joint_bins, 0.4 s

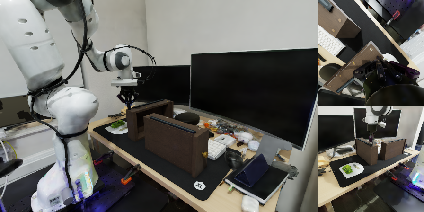R joints 20 -17 3 -150 -1 133 -19, 385 158 206, 0 0 -100, -66 76 -1, 6. Camera -164 -589 488, 70 65 -29, 67 -74 -3

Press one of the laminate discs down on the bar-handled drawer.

127 128 127 128 128 128 127 0
